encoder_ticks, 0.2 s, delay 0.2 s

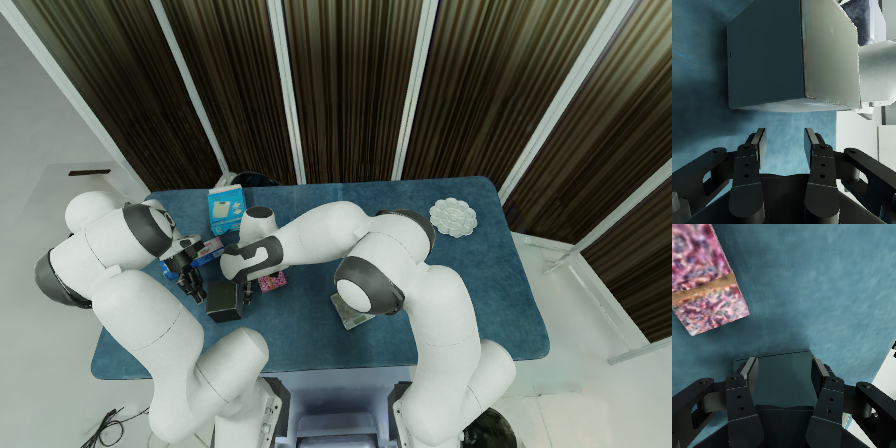R joints 36 32 21 -113 22 142 74, 301 292 71, -32 25 -91, -94 -16 29, 50. L joints 46 29 -12 -121 4 99 57, 293 445 59, -62 -45 -64, -67 -12 73, 36. Camera -120 -21 1119, 55 3 -84, 3 -100 -2
2452,2414,2282,768,2293,3660,2890,50,2576,2378,1911,674,2090,3175,2699,36

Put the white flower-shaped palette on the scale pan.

2441,2407,2284,751,2295,3676,2876,50,2576,2385,1914,696,2118,3149,2702,36
